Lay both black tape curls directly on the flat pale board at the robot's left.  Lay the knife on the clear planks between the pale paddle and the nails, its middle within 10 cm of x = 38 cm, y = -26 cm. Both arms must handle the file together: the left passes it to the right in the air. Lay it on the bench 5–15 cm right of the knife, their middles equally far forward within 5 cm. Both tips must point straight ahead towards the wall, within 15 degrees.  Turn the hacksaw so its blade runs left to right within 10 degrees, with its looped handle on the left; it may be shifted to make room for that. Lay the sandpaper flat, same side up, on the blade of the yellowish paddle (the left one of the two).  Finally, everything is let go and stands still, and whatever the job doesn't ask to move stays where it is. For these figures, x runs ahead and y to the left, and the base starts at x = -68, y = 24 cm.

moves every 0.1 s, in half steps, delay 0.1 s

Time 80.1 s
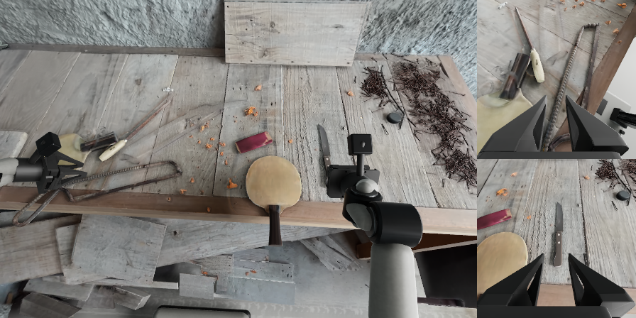C561 R557639317501570571600501498041e540614205 L389646323556573538556500417031e349612217

L518478535504474496500
L513480529504478496500
L509484518502488496500
L507488514502490496500
L505488514502486498500
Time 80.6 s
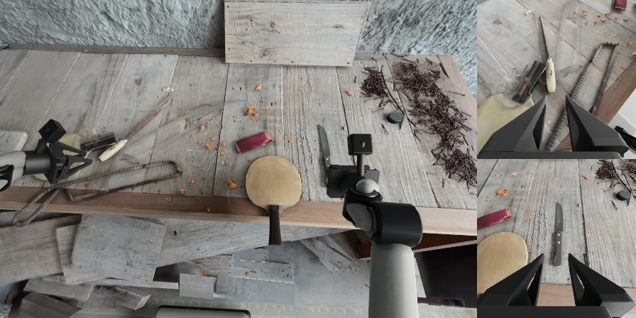C561 R557639317501570571600501498041e540614205 L391643330549572549570501429031e355615221

L507488516502486498500
L509488516502488496500
L509486518502486498500
L505490516500486498500
L504492508500494498500
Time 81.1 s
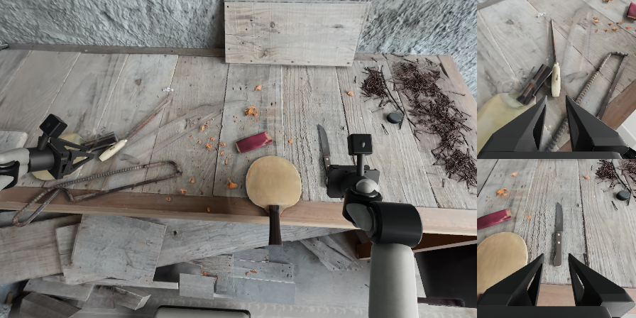C561 R557639317501570571600501498041e540614205 L392642333544571555578500437031e358617224

L500492504
L498492502
L498492502
L498494502
L498494502
L500494502
L500496500
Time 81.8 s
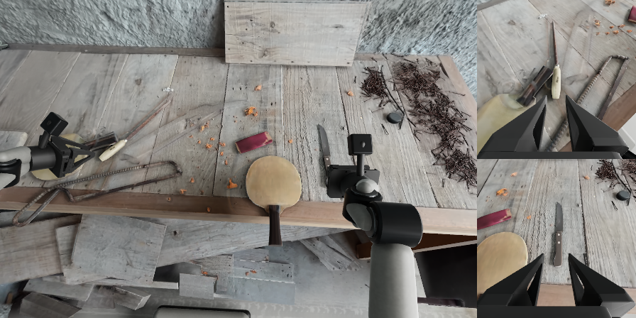C561 R557639317501570571600501498041e540614205 L392642334544571556579500438031e359618224

hold
hold
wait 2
L511524512
L519550523500504500500
L523558523
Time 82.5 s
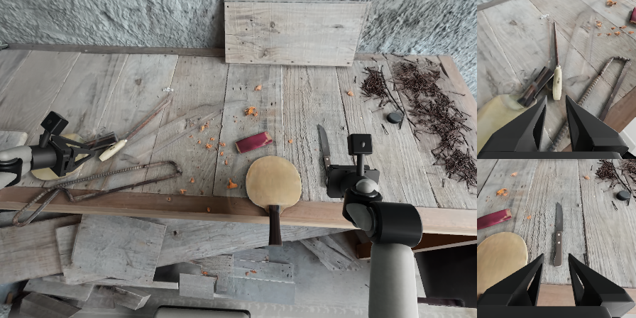C561 R557639317501570571600501498041e540614205 L392644335543570556579500439031e360618225

L515550511
L506542506
L500534502
L500532498
L500518500
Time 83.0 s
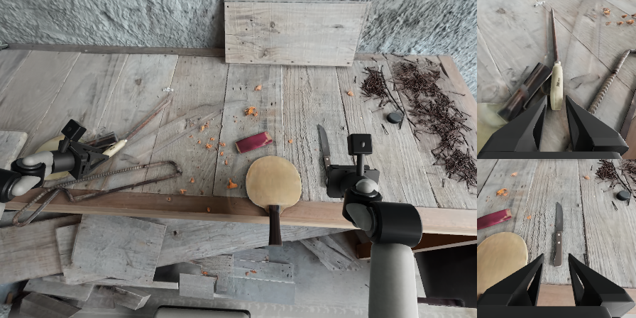C561 R557639317501570571600501498041e540614205 L395654338545570555578499438031e363621226

L500506502
L500502502502502502476
L500502500502502502476
L498502500500502502487
L498502500500502502487
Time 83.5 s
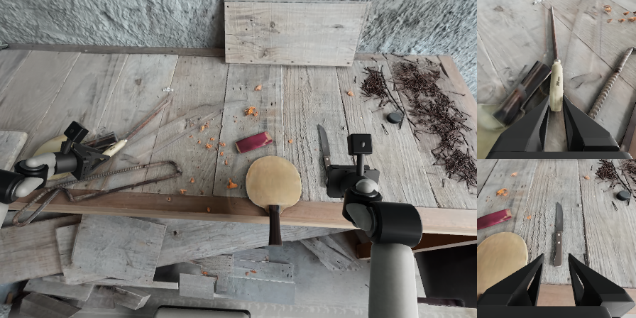C561 R557639317501570571600501498041e540614205 L395655338545570556578500438021e363621226

L500502500500502500487
L496470492
L491440486
L487414485
L484402491
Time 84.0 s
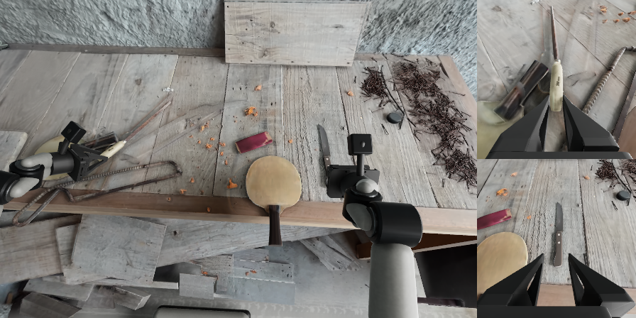C561 R557639317501570571600501498041e540614205 L394652336545571554578499437021e362620225

L494430496
L500468500
L504490498
L504492498
L504492498
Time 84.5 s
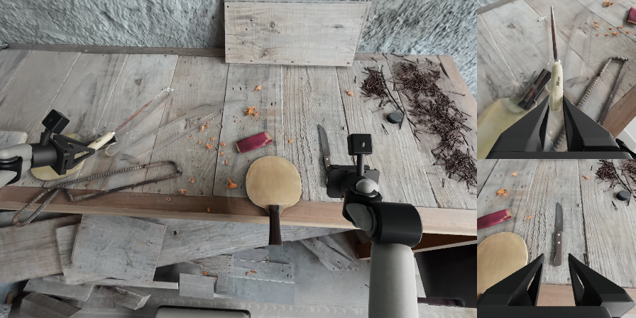C561 R557639317501570571600501498041e540614205 L393641335545570556578500437021e359616225

L504492498
L502492500
L502492500
L500494500
L500494502
L500494502
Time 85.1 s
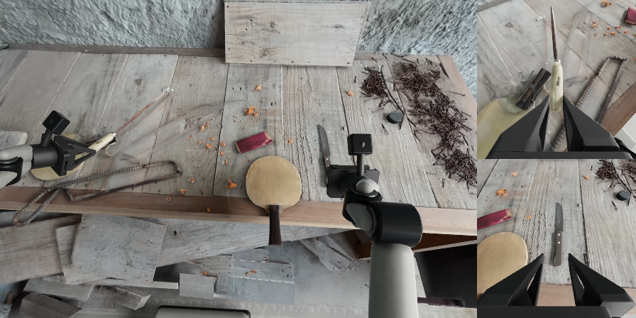C561 R557639317501570571600501498041e540614205 L393642335546570555577499437021e359617225

L500496502
hold
hold
hold
R470490505503498512507 L518490499497498488490
R440482511505496524507 L534482496495496476490
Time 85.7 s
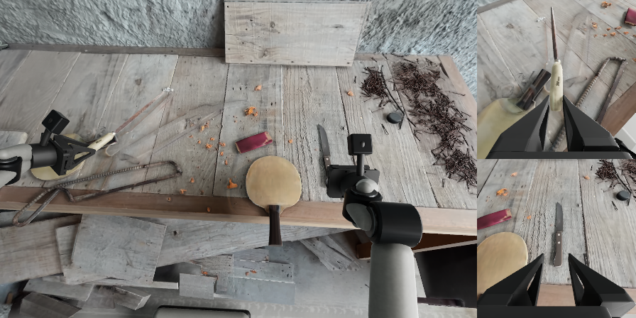C561 R556639317500570571600502498042e540614205 L393641335546570555577499437021e360617225

R435482515505494526505 L536482498495496474490
R431482515505494528500 L542488498495496472490
R429474517507494530500 L544488496495494470490
R437470517509496526500 L538490496495496474490
R433474517509494526500 L542488496495496474490
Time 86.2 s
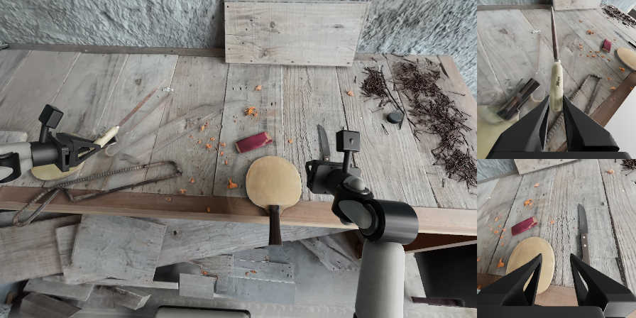C561 R542636319482566573597524502047e535620208 L401636334559560554577478440021e365621227

R427472517509494530500 L544484498495496470490
R433478515507494528500 L540484500497496474490
R433476515507494528500 L542486496495496474490
R429470515507496528500 L542484496493494470490
R433472515507496526500e473514517 L540482498495496474490
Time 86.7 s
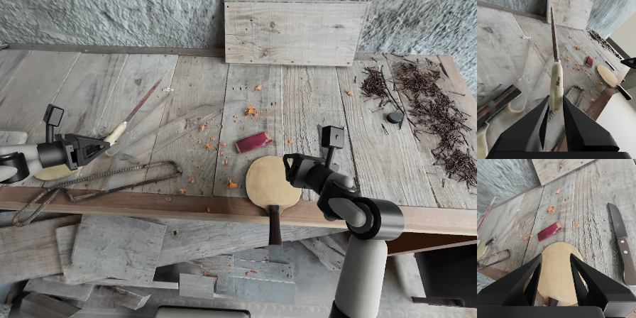C561 R527632322465556575589546507047e528626213 L410632334569548554572458445021e372627229

R429472515509494528500e473514515 L544484496497498474490
R435470517509496528500 L544482496495496470490
R437476515507496526500 L540482496495496474490
R435476515507496528500 L544484496495498472490e540516500
R433474515508496532500 L544480498495496470490e544518500
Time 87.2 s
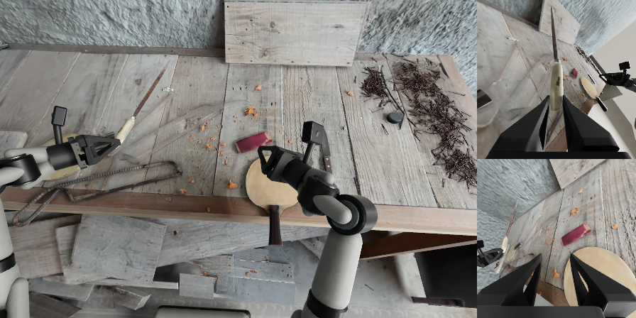C561 R511627325451542576576563514047e519631217 L419628333577533555562440449021e383633230

R435480513507494528500 L538484498495496474490
R439480513507496528500 L540488498495496474490
R433476515507496532500 L542486496493496470490
R435478513505496530500 L540484494495496472490
R437478515505498528500 L542480494495496472490
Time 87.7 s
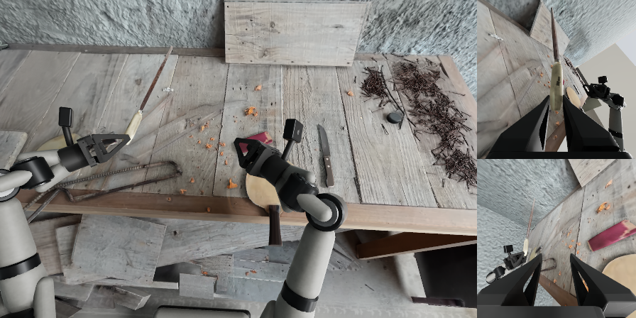C561 R495621327439525576558579521047e509635220 L427624333580517557548425454021e395636230

R431478515507496530500 L544478496495496470490e552510494
R435482513507496528500 L542480496497498472490e540508492
R436478511507496530500 L538484498495496472490
R431472513508494534500 L540484498493496470490
R430474511507494530500 L538484498495496472490
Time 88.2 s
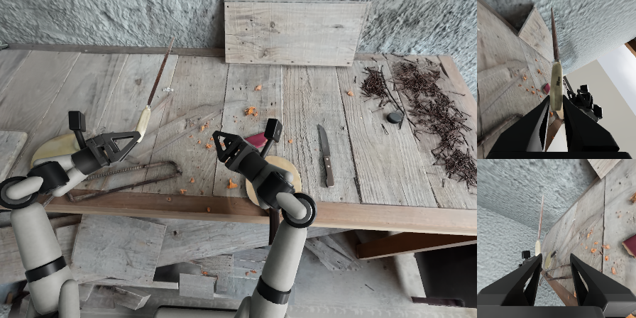C561 R482618330434508575539589525047e499639222 L436619332581501559531414459021e407638229

R435474513507494530500 L540480496495496472490
R437474513507496530500 L536478498495494472490e543506486
R436476511507496528500 L536476496497496472490e533506484
R462484506505498518500 L522490497497498484490
R472488507503498514500e470498505 L516494499497498488490
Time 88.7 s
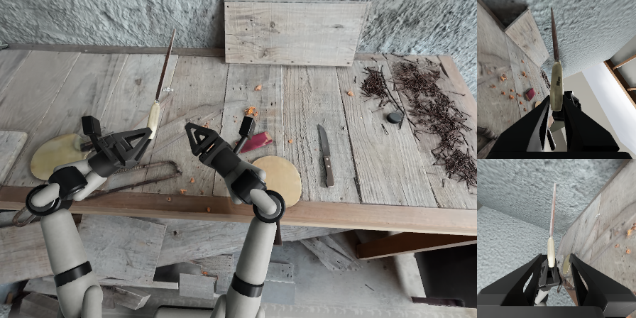C561 R467613332431489572518593531047e490641222 L445615331578486561513408463021e418639226

R472488509503498514500e468498506 L516492499497498486490
R466484508505498516500 L520488499497498486490
R474488505505498512500 L518488499497498488490e502506490
R480494505502500510500 L514488497498498490490e494510490
R480492505502500508500 L512496497498500494490
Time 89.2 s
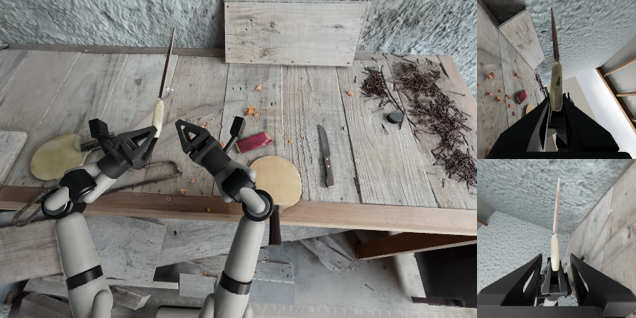C561 R461612333431481570508594533047e485641223 L448612331575478563503407465021e422640224

R480490505502500508500 L506504500498498496490
R482488507502500508500 L510502500498500494490
R480490507502500508500 L512498499498500494490
R486492505502500506500 L508496500498500494490
R492494502 L508494500
